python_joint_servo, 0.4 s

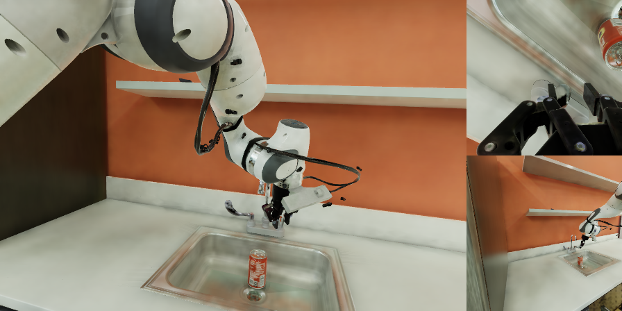R joints -42 41 19 -96 5 154 -78, 698 -305 195, 39 6 -92, -62 75 -22, 35. Camera -78 -356 519, 95 27 -15, 28 -96 5
arm.servo_j([-0.733, 0.715, 0.323, -1.676, 0.085, 2.696, -1.355])
arm.gripper.move(0.035)

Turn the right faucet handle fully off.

arm.servo_j([-0.731, 0.722, 0.322, -1.664, 0.083, 2.689, -1.354])
